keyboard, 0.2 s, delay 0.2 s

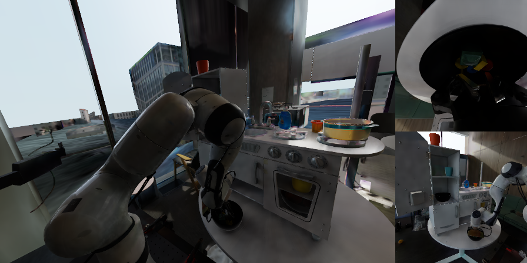R 124 658 607, 44 90 -1, 1 1 100, 48. Camera 681, -3 24 97, 99 11 0

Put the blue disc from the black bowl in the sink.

-
